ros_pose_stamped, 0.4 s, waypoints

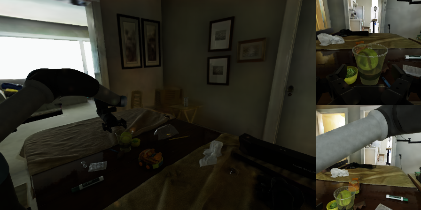R 499 342 100, -6 -98 -17, -100 6 0, 85. Camera 121 -455 477, 63 73 -26, 75 -66 -2
pose: {position: {x: 0.4989, y: 0.3421, z: 0.0998}, orientation: {x: 0.525, y: -0.554, z: 0.443, w: 0.470}}
gripper: {position: 0.0850}

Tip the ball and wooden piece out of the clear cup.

pose: {position: {x: 0.4918, y: 0.3066, z: 0.0605}, orientation: {x: 0.544, y: -0.540, z: 0.453, w: 0.455}}
